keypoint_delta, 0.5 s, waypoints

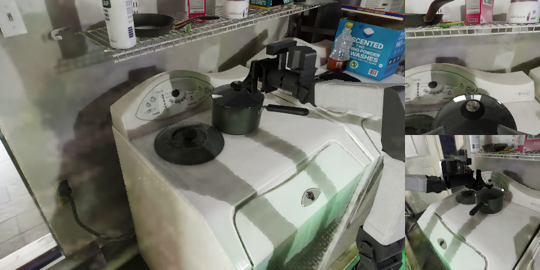R 164 383 828, -55 11 83, 84 1 55, 74. Camera 583, 0 58 81, 100 0 0

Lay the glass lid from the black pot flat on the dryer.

R464518559497501499506499503
